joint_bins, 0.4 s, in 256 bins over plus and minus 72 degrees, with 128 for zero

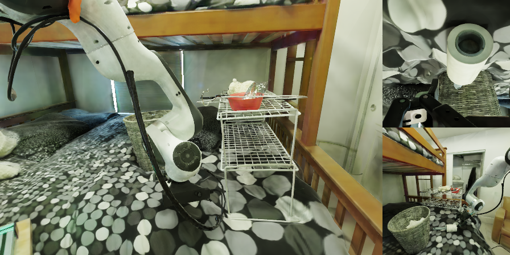R joints -1 30 -1 -125 90 132 -149, 567 116 92, 30 72 -63, -92 38 0, 88. Camera 216 -484 513, 57 77 -30, 80 -60 -2

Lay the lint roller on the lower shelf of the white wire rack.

129 137 131 134 132 129 125 255
